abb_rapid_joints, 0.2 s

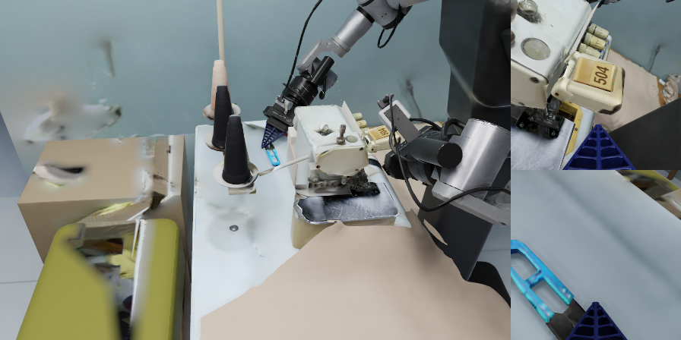R joints -45 -54 78 -61 -11 -28 -57, 469 -196 11, 54 68 -50, 84 -50 22, 0. L joints 17 38 25 -135 108 89 119, 186 146 253, 11 -88 -45, -78 -36 51, 0. Camera 438 896 772, 4 -79 -62, -100 -5 0
T_ROB_R: MoveAbsJ [-44.6,-54.0,77.7,-60.6,-11.4,-27.6,-56.7], vmax, fine, tool0;
T_ROB_R: g_MoveTo 0.0;
T_ROB_L: MoveAbsJ [17.4,38.0,25.5,-135.1,108.2,88.9,118.7], vmax, fine, tool0;
T_ROB_L: g_MoveTo 0.0;

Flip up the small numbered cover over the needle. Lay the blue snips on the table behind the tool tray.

T_ROB_R: MoveAbsJ [-47.9,-57.4,81.4,-64.7,-10.3,-26.8,-52.0], vmax, fine, tool0;
T_ROB_L: MoveAbsJ [18.0,38.7,25.7,-134.8,108.7,88.4,119.0], vmax, fine, tool0;
